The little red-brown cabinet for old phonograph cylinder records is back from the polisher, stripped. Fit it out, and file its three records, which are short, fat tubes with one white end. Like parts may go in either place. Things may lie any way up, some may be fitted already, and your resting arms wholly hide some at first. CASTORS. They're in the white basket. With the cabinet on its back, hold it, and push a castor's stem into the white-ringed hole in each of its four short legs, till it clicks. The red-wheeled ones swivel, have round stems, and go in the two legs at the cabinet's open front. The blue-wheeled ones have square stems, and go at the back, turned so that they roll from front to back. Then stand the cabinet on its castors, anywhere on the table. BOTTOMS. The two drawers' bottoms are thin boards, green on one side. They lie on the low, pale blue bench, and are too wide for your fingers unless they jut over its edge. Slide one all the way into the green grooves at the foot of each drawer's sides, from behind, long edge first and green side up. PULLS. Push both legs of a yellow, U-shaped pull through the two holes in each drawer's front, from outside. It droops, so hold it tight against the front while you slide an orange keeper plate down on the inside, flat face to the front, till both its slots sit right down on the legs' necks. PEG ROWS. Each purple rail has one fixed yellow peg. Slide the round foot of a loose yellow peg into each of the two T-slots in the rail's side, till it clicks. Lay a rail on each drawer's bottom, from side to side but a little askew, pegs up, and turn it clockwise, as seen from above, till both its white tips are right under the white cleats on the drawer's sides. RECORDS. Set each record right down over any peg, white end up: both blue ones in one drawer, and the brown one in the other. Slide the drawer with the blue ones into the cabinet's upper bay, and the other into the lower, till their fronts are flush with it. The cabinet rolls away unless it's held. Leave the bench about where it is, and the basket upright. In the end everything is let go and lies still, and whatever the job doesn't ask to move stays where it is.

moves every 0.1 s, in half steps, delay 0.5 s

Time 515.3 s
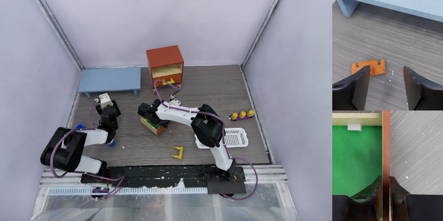C560 R500714360535581548579502438008 L414707382460529587591506540049

R529512500501498482493 L463526477481486502500
R529512500501498482493 L469526475484488503500
R529512500501498482493 L469524475485486505500
R529512500501498482493 L469524475485486505500
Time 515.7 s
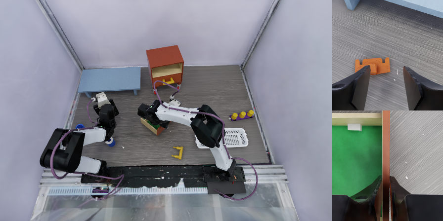C560 R500714360535580549579502439008 L411709382458534584590503544049

R528512498501500482493 L469524475485486505500
R523510498500500485493 L470520476487488506500
R519506498499500487493 L475514483492490506500
R515502495497500493493 L483508488494492505500
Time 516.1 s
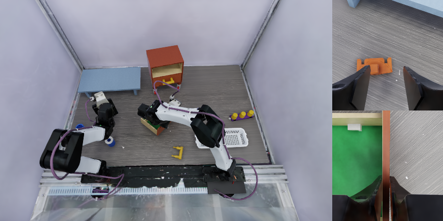C560 R500714360536580549579502439008 L410709382458536583590503544049

R511498495 L491508491495496504500
R508498494 L498506495
R506498493
R500496496
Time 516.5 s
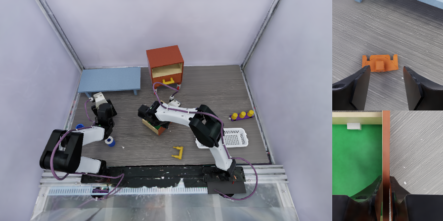C560 R502716361539577550580499440008 L407711380455539580588505547049

R500496496
R500496496
R500498496
R500498496
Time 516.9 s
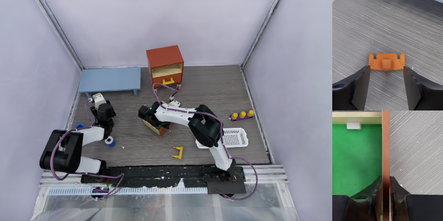C560 R503716361541576550580497440008 L405712379452540578586508550049

R500498496
R500498496
R500498496
R501498497
R501498497
R503502501 L498506510502502499500
R504506505500500500493 L497512519504504498500
R503506503500500500529 L495520528506504499500
R504506500500500500529 L493522532508504499500
R503506503500500500525 L488522532508502499500
R496502511 L486520528508502499500
R490498518509500505500 L490518522505502498500
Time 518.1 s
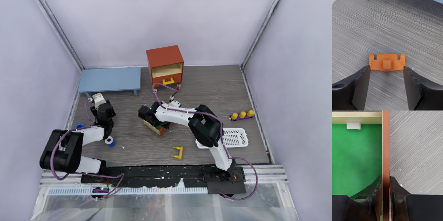C560 R503716361541576550580497440008 L405712380452540578586508550049

R489498518509500505500 L493514519505502498500
R492498517508500503500 L495510513505502498500
R495498513507500501500 L496510511
R498474510506500499500 L494512507
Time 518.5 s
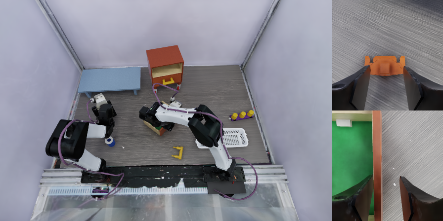C560 R505717359543577547579493440035 L404718383452540578587508549049

R501450506505500498500 L495514504502500499500
R497426508506498499500 L496514500
R490408511509496500500 L497512497497500499500
R486412508511484504506 L496510495
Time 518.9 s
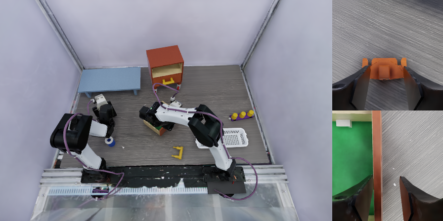C560 R505717359542578547579493439035 L404721384452540578587507549049

R486416504514472507506 L496510495
R489438496515458509508 L495510494
R484460490517448508500 L495510494
R475476487519442509510 L495510494
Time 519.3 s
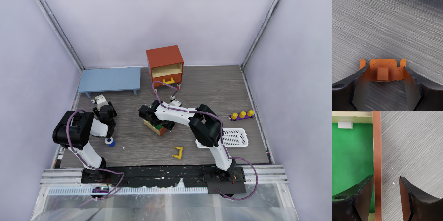C560 R505713359543577546579492439035 L404723385452539579587507549049

R464484492521438512507 L495508494
R468484493521438512509 L495510494
R474480490521436512500 L497510493
R475478483519436513506 L498508495
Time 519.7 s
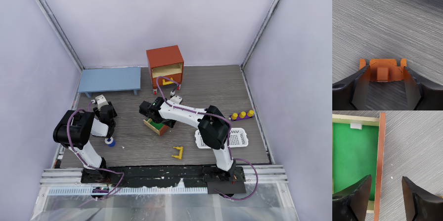C560 R506705358536578551585494448043 L404723385452539579587507549049

R472480477517436512500 L500506496
R471484474514436511509
R470486472512436512508
R473488469512436512509
